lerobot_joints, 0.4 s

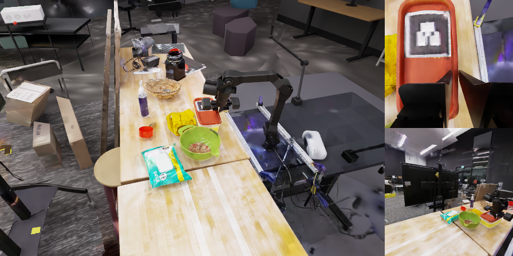R joints -30 88 81 -75 22 76, 220 -204 90, -8 -39 -92, -95 31 -5, 11. Camera 788 670 831, -33 -69 -64, -90 43 0
{"j1.pos": -30.5, "j2.pos": 88.1, "j3.pos": 81.1, "j4.pos": -75.0, "j5.pos": 22.3, "j6.pos": 76.4, "grip.pos": 13}

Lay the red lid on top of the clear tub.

{"j1.pos": -30.4, "j2.pos": 88.6, "j3.pos": 85.9, "j4.pos": -79.1, "j5.pos": 22.3, "j6.pos": 76.4, "grip.pos": 47}
